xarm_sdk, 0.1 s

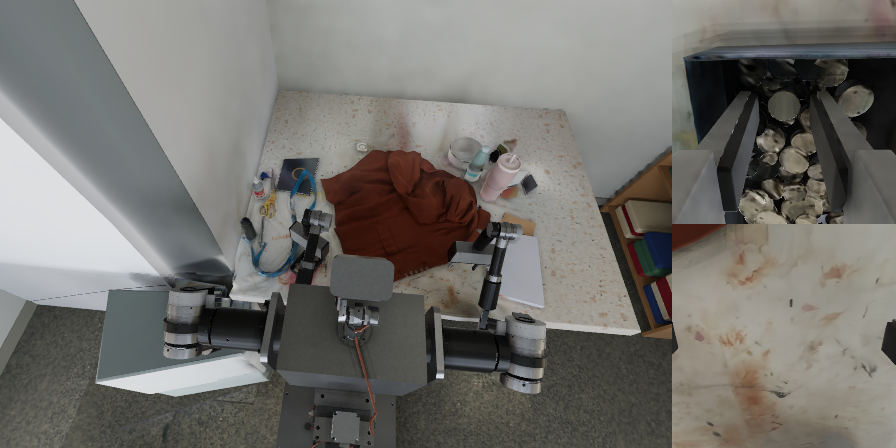R 391 -417 72, 1 -1 -100, 0 -100 1, 82. L 413 167 23, 1 1 -100, -51 -86 -1, 21. Camera -184 34 1302, 50 3 -86, 9 -100 2
right.set_servo_cartesian([390.7, -416.9, 72.3, 179.7, -0.4, 0.1])
right.set_gripper_position(850)
left.set_servo_cartesian([412.6, 166.7, 22.8, -179.5, -0.1, -31.0])
left.set_gripper_position(214)

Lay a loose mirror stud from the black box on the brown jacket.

right.set_servo_cartesian([390.7, -416.9, 72.3, 179.6, -0.4, 0.1])
left.set_servo_cartesian([412.8, 166.0, 21.0, -179.5, 0.1, -31.0])
left.set_gripper_position(205)
